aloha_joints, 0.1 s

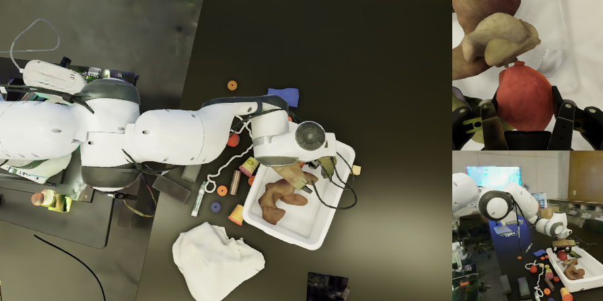R joints 5 69 8 -63 -9 139 -43, 777 147 74, 13 5 -99, -84 54 -9, 60. Camera 568 -47 1139, -3 15 -99, 98 18 0
[0.095, 1.199, 0.135, -1.096, -0.161, 2.432, -0.754, 0.69]

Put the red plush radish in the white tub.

[0.113, 1.274, 0.122, -1.010, -0.173, 2.455, -0.754, 0.23]
